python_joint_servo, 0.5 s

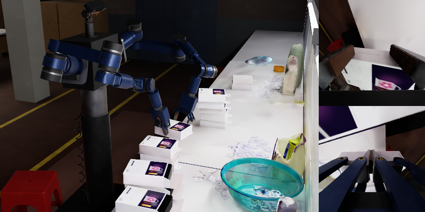R joints -9 62 -102 -104 -44 17, 369 -15 160, 8 43 -90, -96 26 4, 0. L joints 6 75 -50 67 -81 59, 405 126 152, -28 -5 -96, 93 -25 -26, 71. Camera 934 -1679 946, -32 88 -34, 94 34 0
right.servo_j([-0.161, 1.087, -1.774, -1.813, -0.774, 0.299])
right.gripper.move(0.000)
left.servo_j([0.099, 1.317, -0.881, 1.176, -1.421, 1.029])
left.gripper.move(0.071)

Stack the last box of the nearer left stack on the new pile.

right.servo_j([-0.099, 1.010, -1.795, -1.625, -0.803, 0.064])
left.servo_j([0.065, 1.299, -0.966, 1.148, -1.385, 0.850])
left.gripper.move(0.070)
